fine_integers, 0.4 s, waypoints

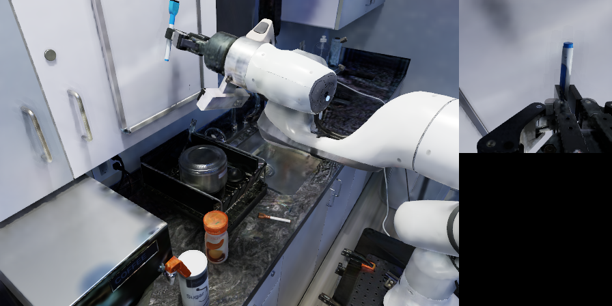R 623 187 693, 99 -7 11, 2 94 34, 9. Camera 139 688 873, 46 -68 -57, -82 -57 0
62293,18676,69281,3000,14328,2283,943

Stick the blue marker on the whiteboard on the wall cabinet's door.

64734,18652,69481,2960,14272,2275,0
